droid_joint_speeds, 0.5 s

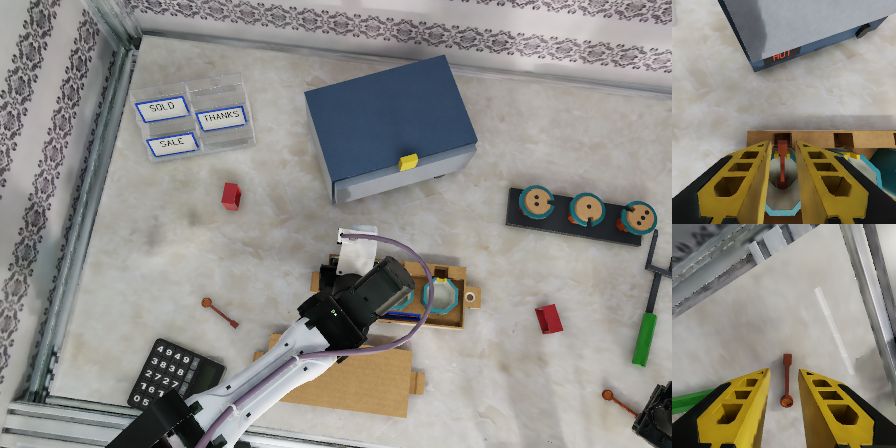R joints -31 78 41 -51 9 89, 159 -433 38, -7 -16 -98, -87 49 -2, 26. L joints -44 102 63 -24 -23 -39, 340 72 70, 58 0 -81, 2 -100 2, 21. Camera 188 83 946, 24 3 -97, 13 -99 0

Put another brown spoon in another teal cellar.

[-0.02, 0.06, -0.06, 0.09, 0.00, -0.01, 0.72, 0.00, -0.06, 0.00, 0.00, 0.00, 0.00, 0.77]
